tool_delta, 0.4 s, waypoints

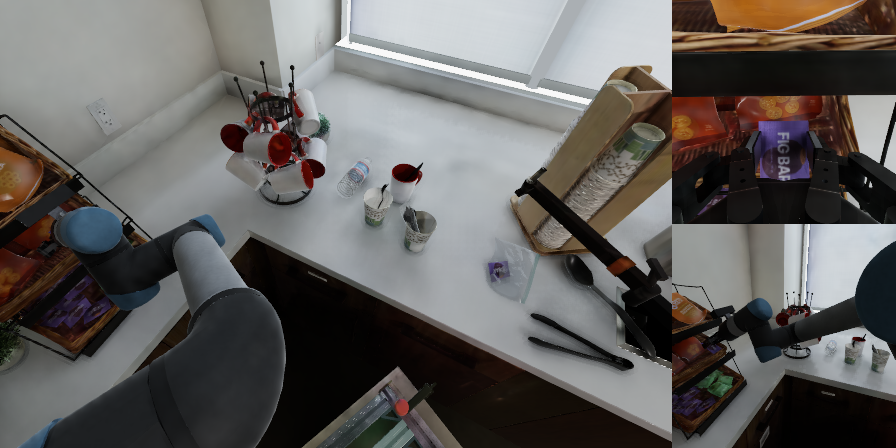R -604 566 410, -74 55 39, 47 -1 88, 40. Camera 817, 0 80 60, 100 0 0

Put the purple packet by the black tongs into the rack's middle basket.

R493497569500500500500
